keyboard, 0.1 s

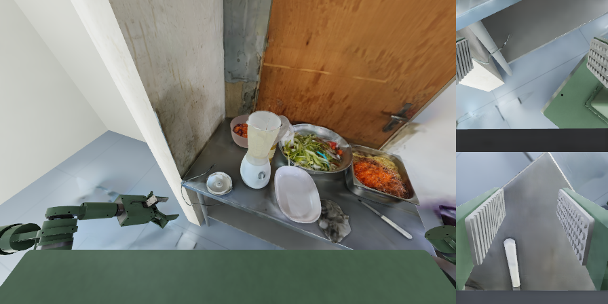R 865 646 73, 1 100 0, -86 1 -50, 43. L -237 644 269, 44 82 37, 64 0 -77, 85. Base. Head 0 48. Camera 804, 0 74 68, 100 0 0

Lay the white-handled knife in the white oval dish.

R> x1 B 5 1 0.4
